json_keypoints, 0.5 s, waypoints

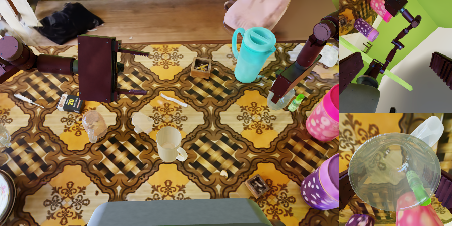R 540 -406 94, 0 0 -100, 64 -77 0, 72. L 448 62 345, -14 -99 -3, 64 -11 76, 91. Camera 23 8 898, 49 -2 -87, -3 -100 0
{"right": {"points": [539.3, -405.9, 214.1, 510.4, -370.1, 94.1, 569.1, -441.3, 94.2]}, "left": {"points": [464.4, 180.9, 348.6, 483.9, 56.1, 387.7, 412.2, 68.1, 303.3]}}

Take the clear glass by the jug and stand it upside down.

{"right": {"points": [539.4, -406.0, 214.0, 512.7, -373.0, 94.0, 567.0, -438.8, 94.1]}, "left": {"points": [478.9, 217.4, 349.0, 514.0, 99.8, 398.8, 442.4, 95.4, 312.8]}}
